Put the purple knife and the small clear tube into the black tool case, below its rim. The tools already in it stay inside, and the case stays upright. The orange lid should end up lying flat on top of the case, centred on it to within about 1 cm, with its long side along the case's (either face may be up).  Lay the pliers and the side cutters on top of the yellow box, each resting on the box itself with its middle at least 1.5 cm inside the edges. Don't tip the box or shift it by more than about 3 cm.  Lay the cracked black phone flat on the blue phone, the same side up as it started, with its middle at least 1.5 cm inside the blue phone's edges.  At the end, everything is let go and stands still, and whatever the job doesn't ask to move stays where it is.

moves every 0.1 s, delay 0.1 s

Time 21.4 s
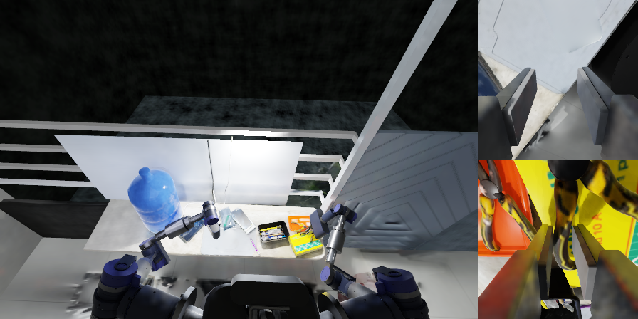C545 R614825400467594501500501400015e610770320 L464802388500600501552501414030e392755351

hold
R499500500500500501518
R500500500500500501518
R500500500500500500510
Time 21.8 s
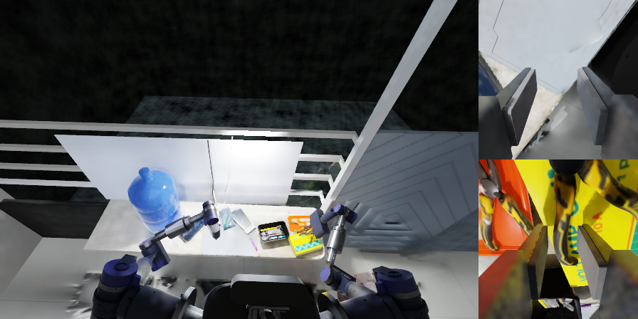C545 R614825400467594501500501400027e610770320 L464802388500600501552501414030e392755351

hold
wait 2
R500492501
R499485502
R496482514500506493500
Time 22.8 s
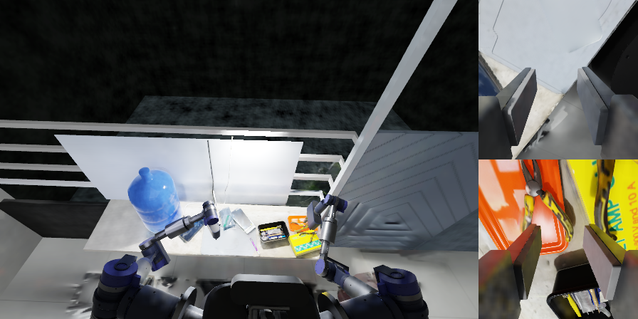C545 R612818413487599502479500402032e603765329 L464802388500600501552501414030e392755351

R491521526499508490500
R496523511498504495500
R499517503
R500510500
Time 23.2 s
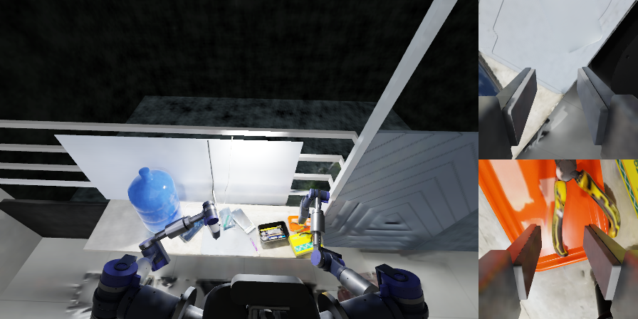C545 R608826422500600500469500405032e599759336 L464802388500600501552501414030e392755351

R500503500
hold
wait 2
R502506499
R504512499
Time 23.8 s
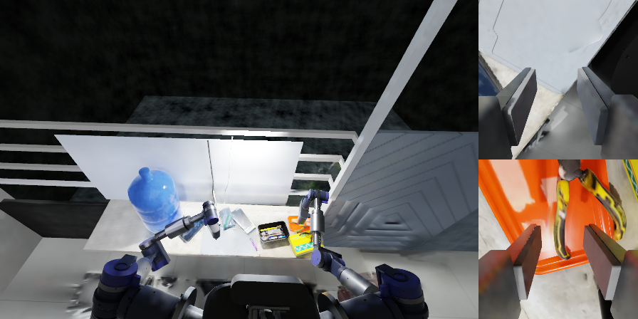C545 R608827422500600501469501405032e600759336 L464802388500600501552501414030e392755351

R504519499
R503523500
R502519499
R501512499
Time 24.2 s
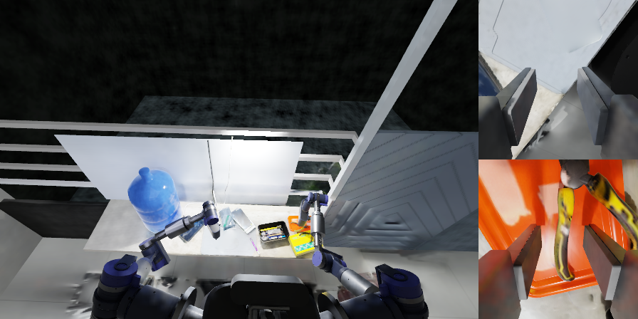C545 R609835422501600500469501405032e601760335 L464802388500600501552501414030e392755351

R500506500
hold
hold
hold
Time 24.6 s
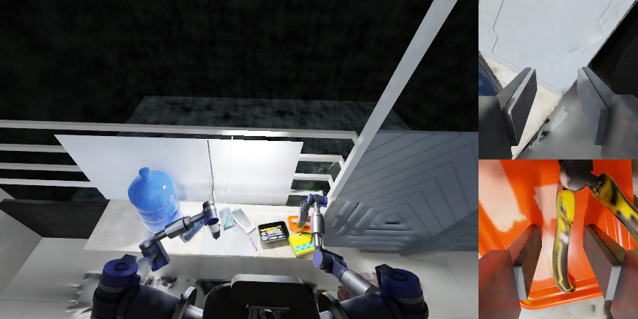C545 R609837422501600500469501405032e602760335 L464802388500600501552501414030e392755351

hold
R500500500500500500468
R500500500500500500468
R500500500500500500486
R500500500500500500486
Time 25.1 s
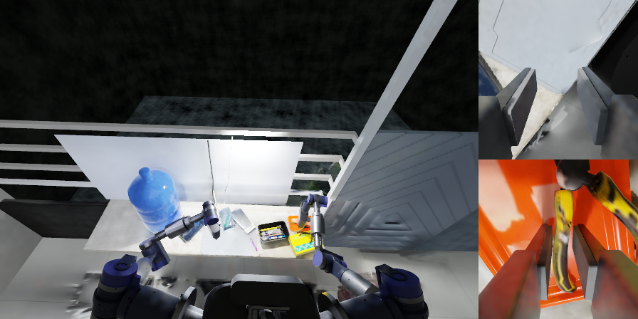C545 R609837422501600500469501405015e602760335 L464802388500600501552501414030e392755351

R500500500500500500486
R500493500
R500486500
R500471500
R500457500
R499455496501502500490
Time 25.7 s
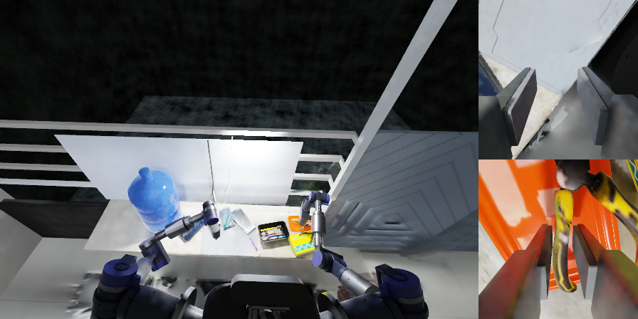C545 R610829422500600500468500405015e601760335 L464802388500600501552501414030e392755351

R498458491500503500490
R496474474500512500490
R496489459500520500490
R494499444499523500490
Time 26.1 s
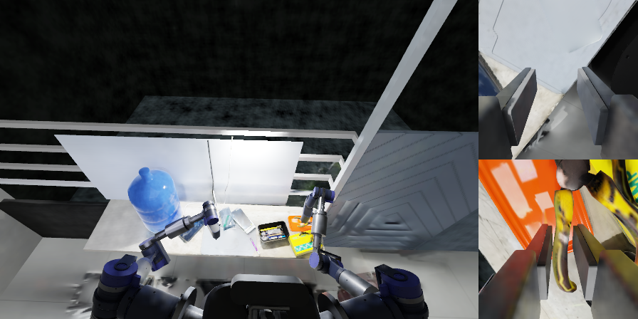C545 R609814415501600501456501410015e596760331 L464802388500600501552501414030e392755351

R494500440500525500490
R494510449500521500490e493520455
R496517461499516500490e502518462
R499524478499508500490
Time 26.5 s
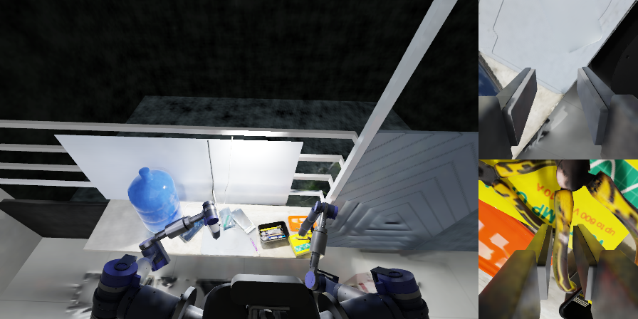C545 R607816393501600501429501430015e589768314 L464802388500600501552501414030e392755351

R500528492
R499521498e513508491
R500514498e516508494
R502507499
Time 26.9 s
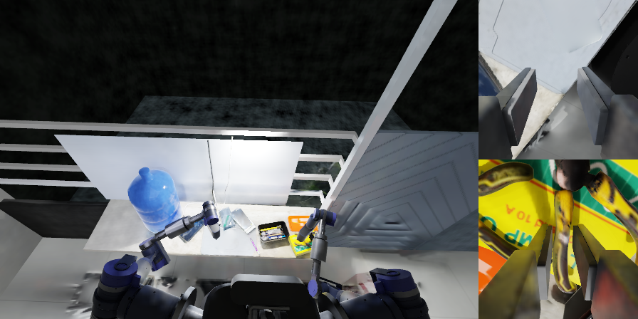C545 R606825389500600500425500433015e592771307 L464802388500600501552501414030e392755351

hold
hold
hold
R500500500500500500514
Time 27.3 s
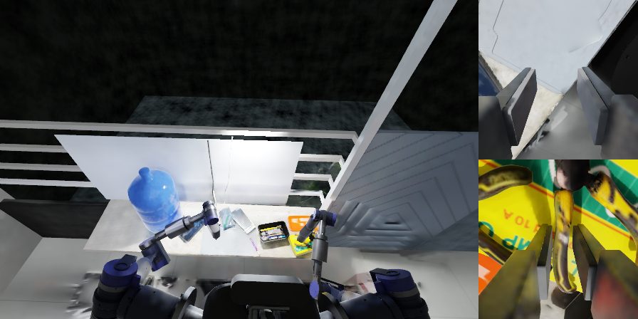C545 R606826389500600500426500433015e593772307 L464802388500600501552501414030e392755351

R499500500500500500514
R500500500500500500507
hold
hold
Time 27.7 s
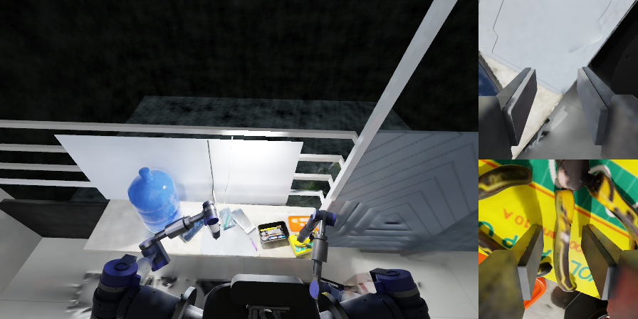C545 R606826389501600500426500433029e594772307 L464802388500600501552501414030e392755351

hold
R499493500500498500500
R499485500500496500500
R492481500500487500500
R485479499500480500500e514503505
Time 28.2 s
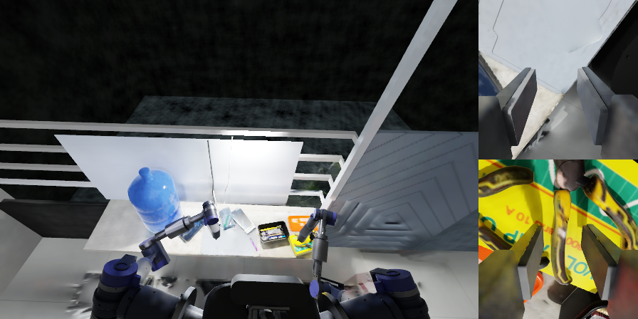C545 R605823389501600500430500429029e594772307 L464802388500600501552501414030e392755351

R473486498500469500500e516505502
R466495497500460500500
R460498496500458500500
R458500496500457500500
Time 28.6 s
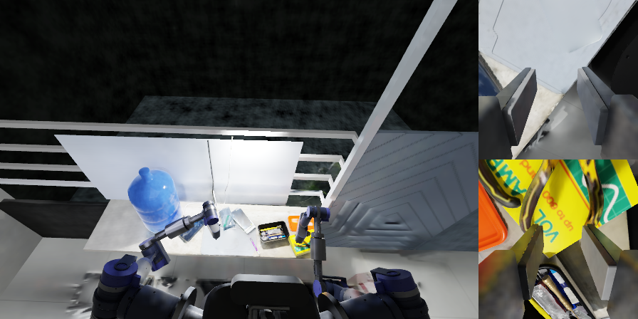C545 R593818388500600500473501404029e598773309 L464802388500600501552501414030e392755351

R457500496500457500500
R458500496500457500500
R457499496500456500500
R457499496500457500500
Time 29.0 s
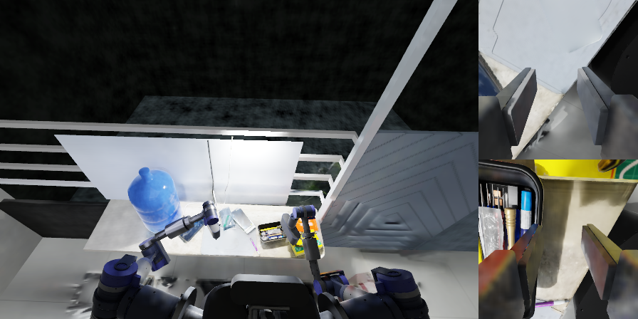C545 R574818387500600500538500408029e599773311 L464802388500600501552501414030e392755351

R457500496500457500500
R458500496500457500500e501495516
R457499496500457500500
R458499497501457500500
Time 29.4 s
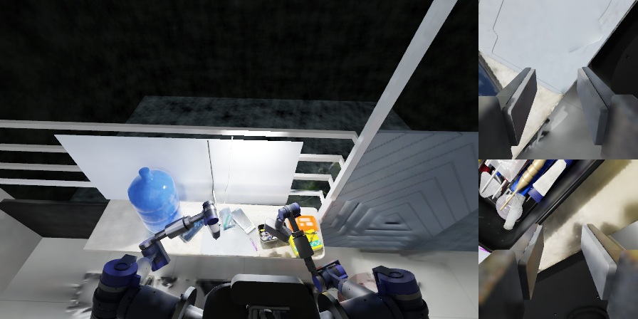C545 R556818385500600500587500451029e599771317 L464802388500600501552501414030e392755351

R457499497501457500500
R456499496500457500500
R461501497500459500500
R466504498500461500500
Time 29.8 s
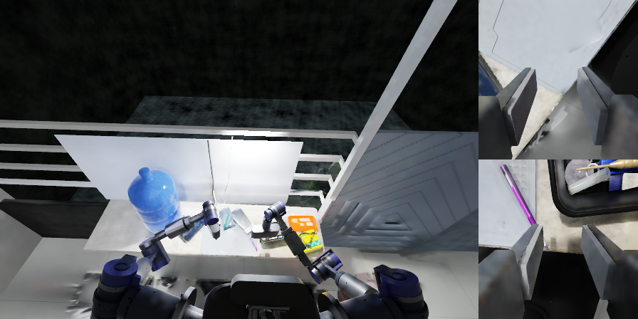C545 R539818384501600501599499514029e596767324 L464802388500600501552501414030e392755351

R476516498500475500500
R484526499500488500500
R493525499500495500500
R498519499
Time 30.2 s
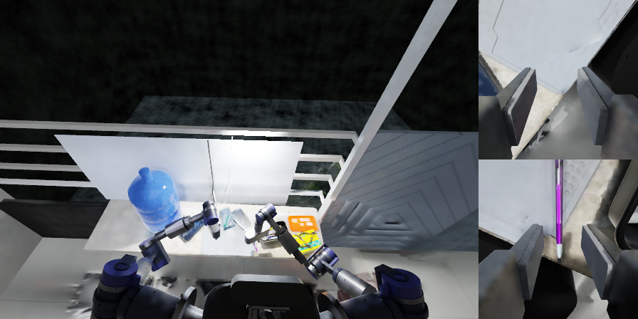C545 R530825384500600501589499545029e593765327 L464802388500600501552501414030e392755351

R500510499
R501503500e504500503
Re503499504
hold
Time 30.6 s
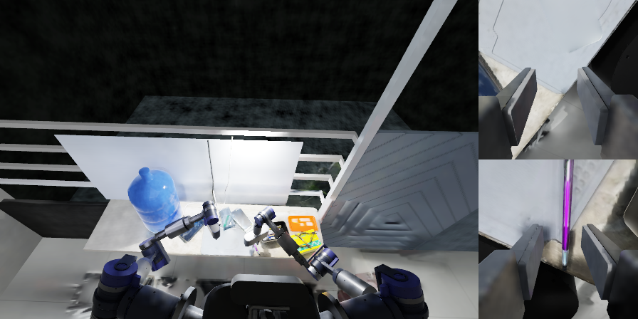C545 R529829382500600501589500546029e593765326 L464802388500600501552501414030e392755351

hold
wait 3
R499501506500500500495
R498502513500501500495
R499513510
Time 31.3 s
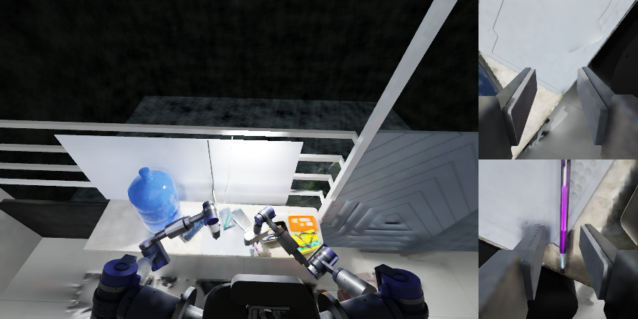C545 R529830385500600501589499546025e593765327 L464802388500600501552501414030e392755351

R500523504
R500520501
R500514500
R500507500
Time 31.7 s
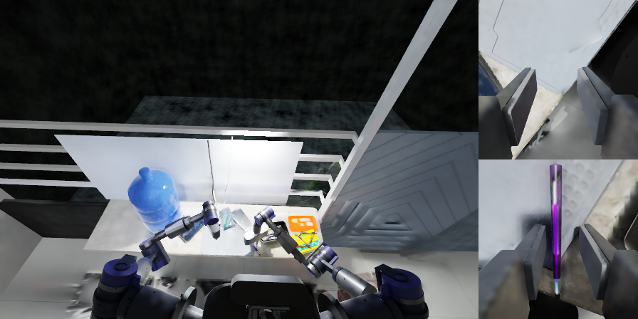C545 R529837387500600501589500545024e593764328 L464802388500600501552501414030e392755351

R500502499
hold
hold
R500500500500500500475
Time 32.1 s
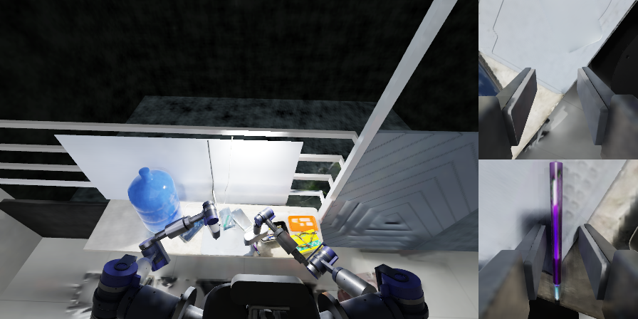C545 R529838387500600501589500545024e593764327 L464802388500600501552501414030e392755351

R500500500500500500475
R500500500500500500492
R500500500500500500493
R500500500500500500493
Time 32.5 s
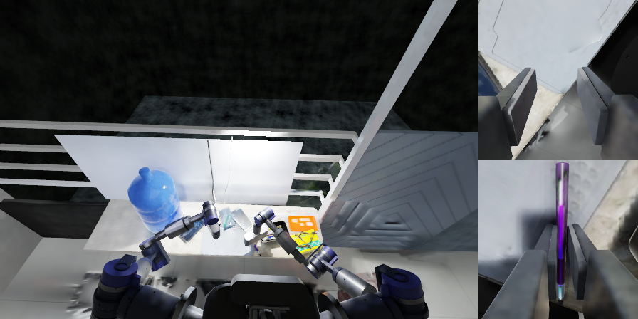C545 R529838387500600501589500545008e593764327 L464802388500600501552501414030e392755351

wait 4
R500493501
R499486500
R500471500500498500493
R500458500
R505461505500494500493
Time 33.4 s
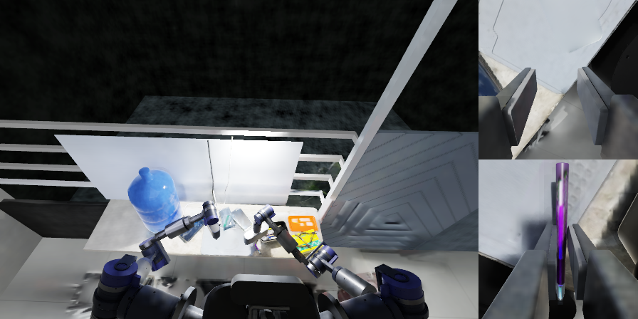C545 R529829386501600501589499546008e593763329 L464802388500600501552501414030e392755351

R510468508500489500493
R521481515500476500493
R529491521500465500493
R537498525500461500493
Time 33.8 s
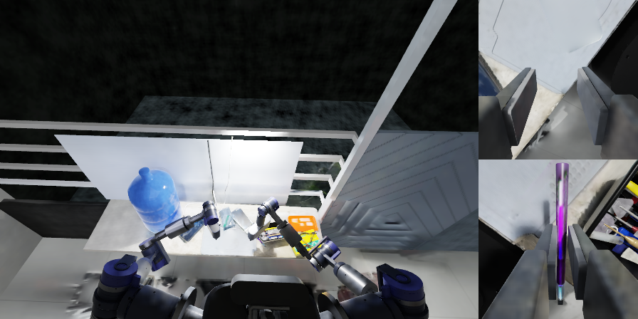C545 R534818391500600501572500570008e598761335 L464802388500600501552501414030e392755351

R539499527500459500493
R540500527501459500493
R539500527501459500493
R533505522500465499493
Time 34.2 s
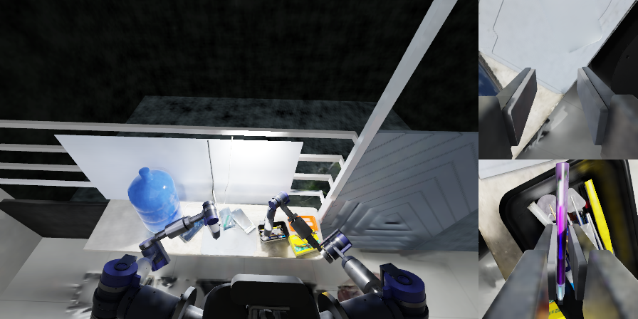C545 R551818401500600500516500599008e612758343 L464802388500600501552501414030e392755351

R525510518500471500493
R515519510500484500493
R509525506500497500493
R504520502
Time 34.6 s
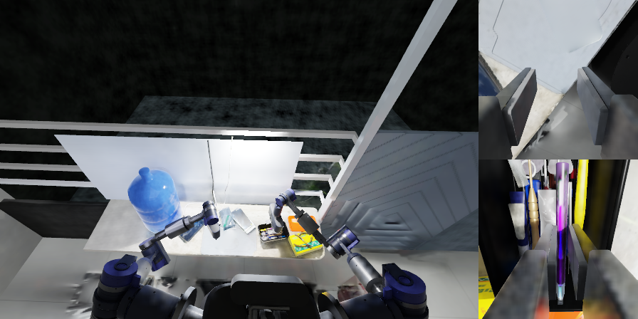C545 R560823407500600501482499598008e621756346 L464802388500600501552501414030e392755351

R501514500
R500506500
hold
hold
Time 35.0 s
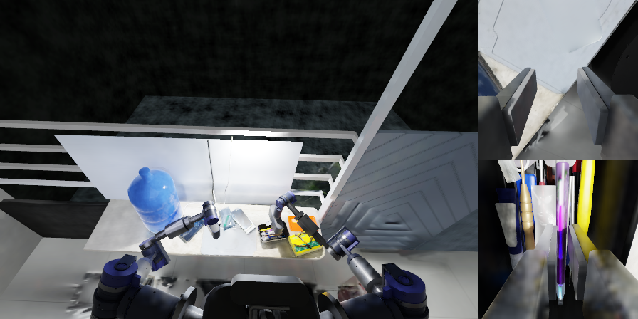C545 R560828407500600501482499598008e621757345 L464802388500600501552501414030e392755351

hold
R500501500500500500527
R500500500500500500527
R500500500500500500515
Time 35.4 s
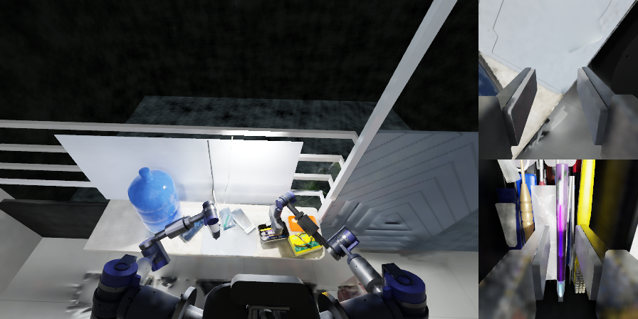C545 R560828407500600501482499598026e621757345 L464802388500600501552501414030e392755351

hold
hold
hold
R500494500
R500487500
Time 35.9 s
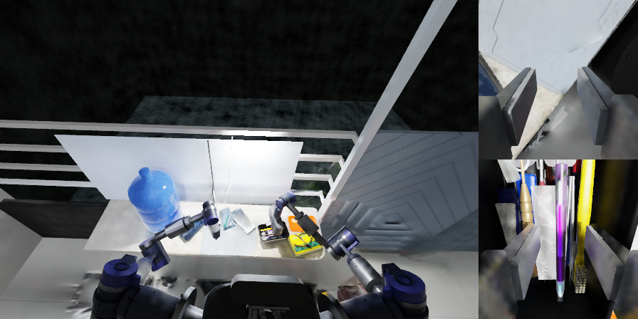C545 R560828407500600500482500598034e621757345 L464802388500600501552501414030e392755351

R505478503
R510471506500501500500
R525480515500503500500
R538491522500504500500
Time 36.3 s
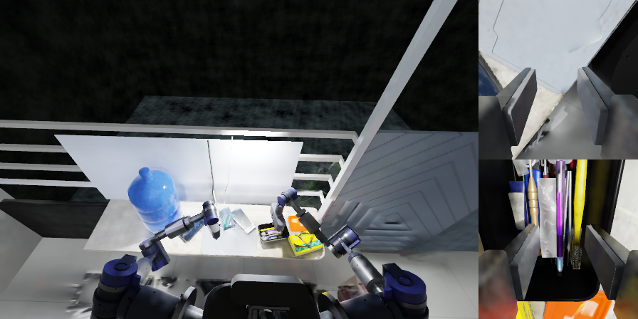C545 R563819409500600500482500598034e623755347 L464802388500600501552501414030e392755351

R548497527500505499500
R553499529500506500500e522496502
R554499530501506500500e521495502
R554501529500506500500
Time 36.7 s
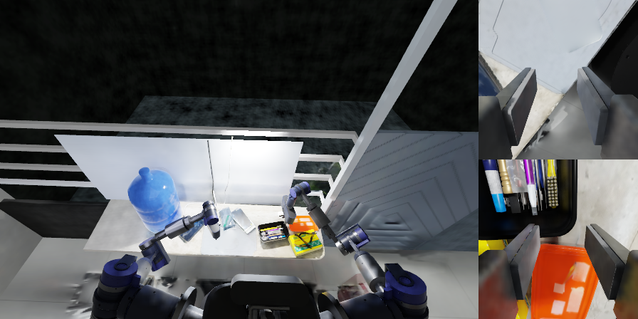C545 R583817419500600500489500599034e632752349 L464802388500600501552501414030e392755351

R554500530500506500500
R554499531500506500500
R550501528500505500500
R545502525500505500500
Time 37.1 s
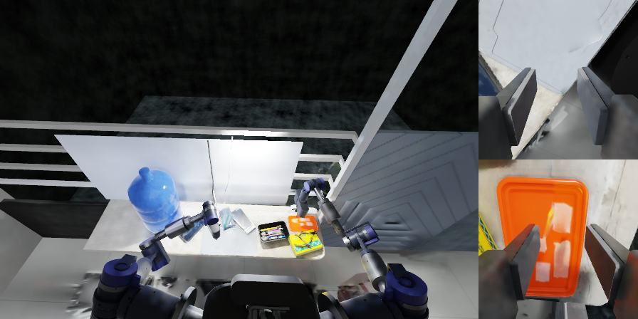C545 R606818431500600500497500600034e640748352 L464802388500600501552501414030e392755351

R531514517500504500500
R518525511e493502500
R508523504e491505498
R501517500
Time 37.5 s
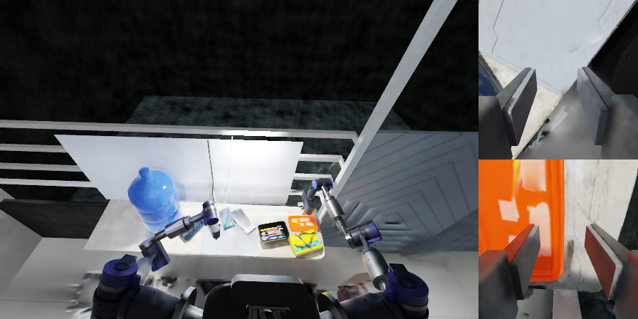C545 R618824438500600500502500600034e641745354 L464802388500600501552501414030e392755351

R500509500
R500502500
hold
hold
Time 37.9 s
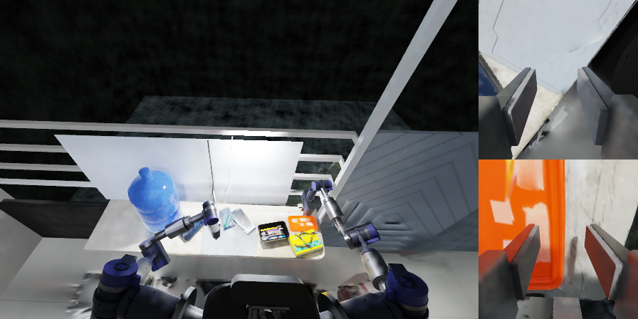C545 R618827438500600500502500600034e640746353 L464802388500600501552501414030e392755351

R498506500
R497512500500499500500
R497518500500498500500
R497522500
R498518500
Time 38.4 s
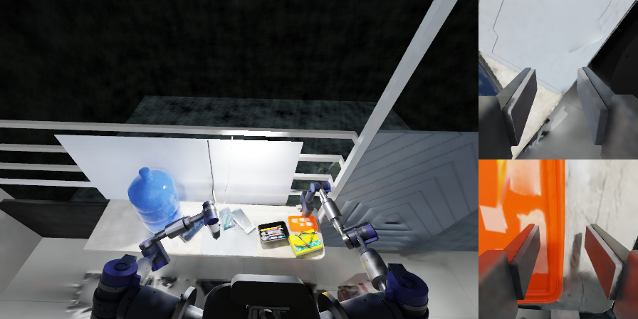C545 R617833438500600500500500600034e638746353 L464802388500600501552501414030e392755351

R499512500
R500506500
hold
hold
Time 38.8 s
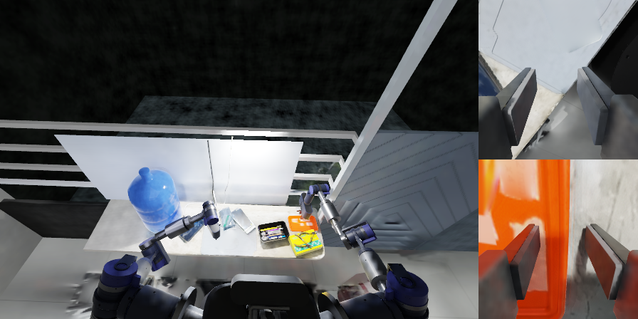C545 R617838438500600500500500600034e636747353 L464802388500600501552501414030e392755351

hold
R500499500500499500466
R500500500500499500466
R500500500500500500484
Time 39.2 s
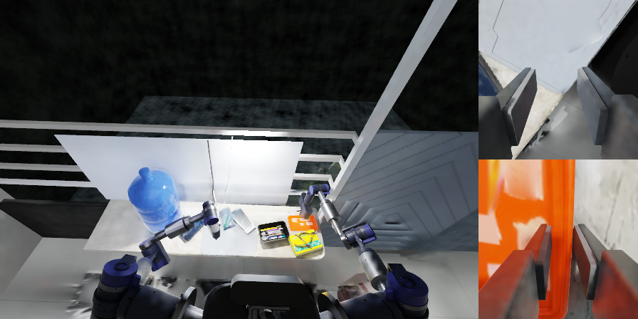C545 R617838438500600500499500600015e636747354 L464802388500600501552501414030e392755351

R500500500500500500487
R500500500500500500487
R500500500500500500487
R500493501
R499485502
R499469503499500500490
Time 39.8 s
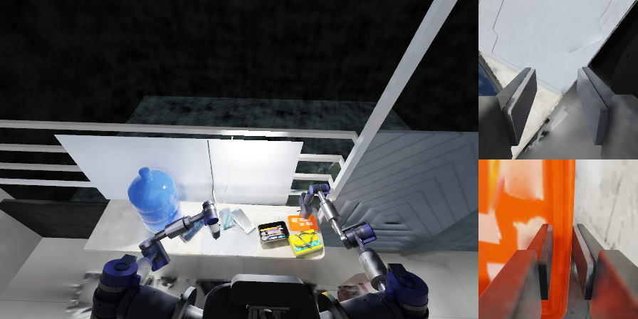C545 R616836438500600500499500600014e636746354 L464802388500600501552501414030e392755351

R499455504498500500490
R493456501497499500490
R487463496496499499490
R469478488497497499490
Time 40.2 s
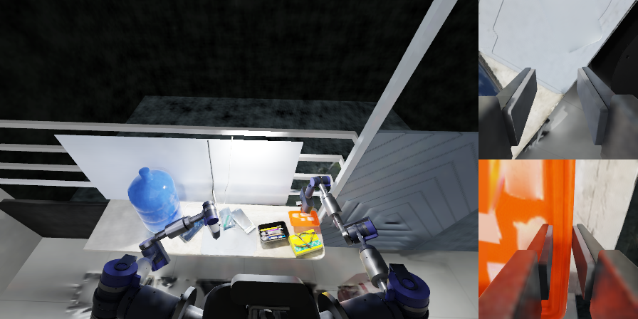C545 R615820438500600496499504600014e636743357 L464802388500600501552501414030e392755351

R452489483499495500490
R442496477500494501490e470516490
R440498476500494500490e466516488
R438499475500495500490
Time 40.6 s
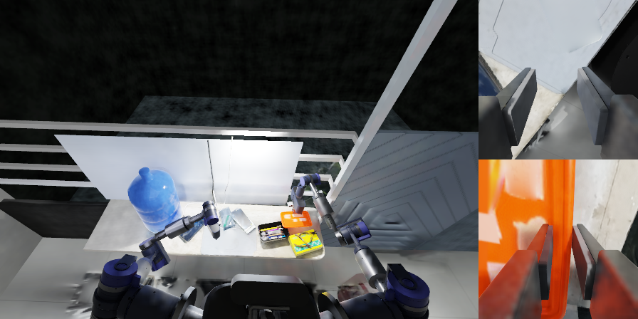C545 R595815431501600495493505600014e628745356 L464802388500600501552501414030e392755351

R437498475500494500490
R441498476500494500490
R443497477500494500490
R458502483500496500490
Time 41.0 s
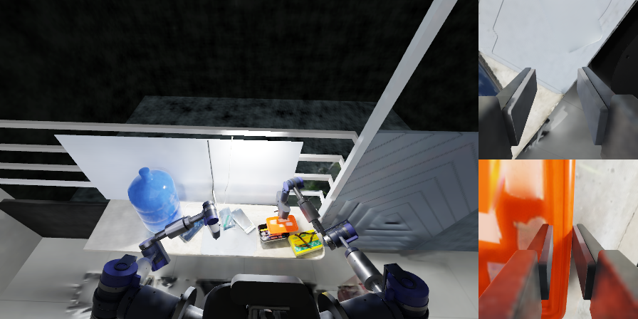C545 R569814422501600495485505599014e615748353 L464802388500600501552501414030e392755351

R470507488500497500490
R485512494e485504493
R496515498e491505493
R500510499
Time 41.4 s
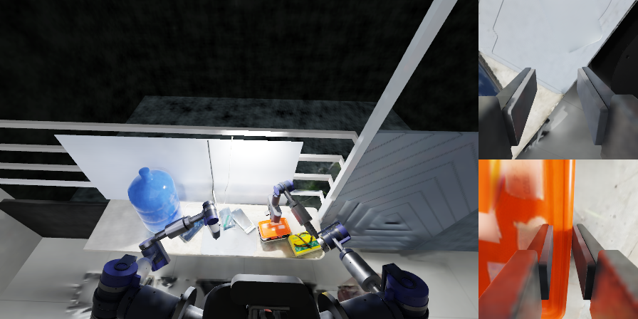C545 R559817418502600496482505598014e607749351 L464802388500600501552501414030e392755351

R500503500
hold
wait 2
R500503499499499500490
R500506498499498500490
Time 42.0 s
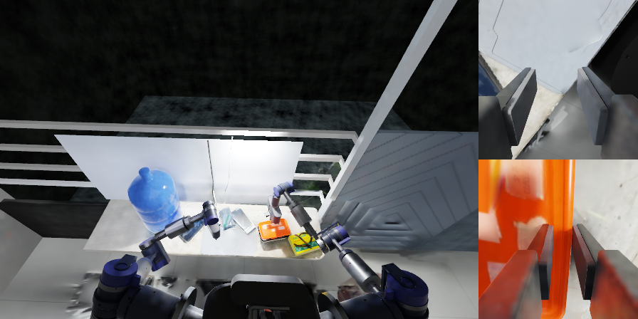C545 R559819418502600495481505598014e606749350 L464802388500600501552501414030e392755351

R500507498
R500507499
R500504499
hold
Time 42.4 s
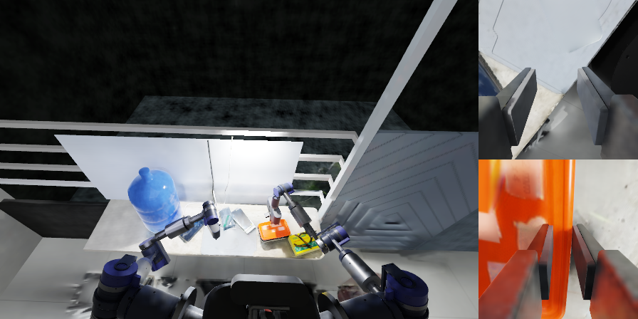C545 R559821418502600495480505598014e606750350 L464802388500600501552501414030e392755351

hold
hold
R500500500500500500521
R500500500500500500521
